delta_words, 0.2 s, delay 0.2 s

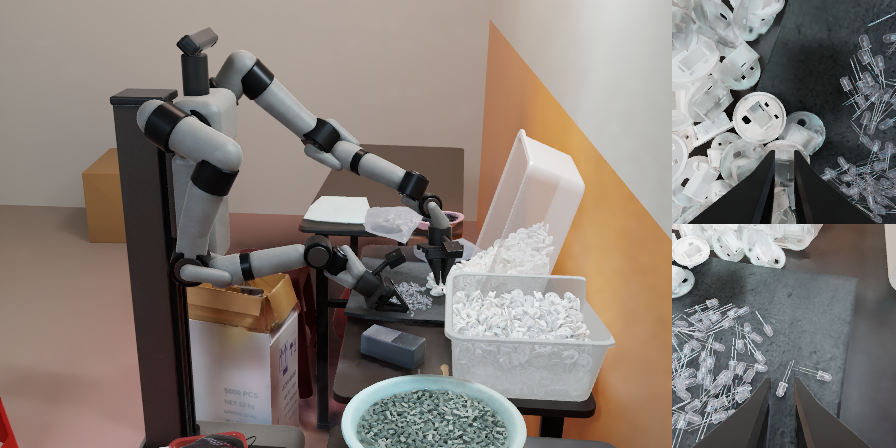R 156 803 1642, 80 59 10, 11 2 -99, 14. L 257 790 1763, 3 98 -21, -98 -1 -20, 12. Camera 830, 0 34 94, 100 0 0

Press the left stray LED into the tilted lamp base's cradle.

R left 1 down 9 ccw 2 open 1 L right 0 tipaway 0 close 4
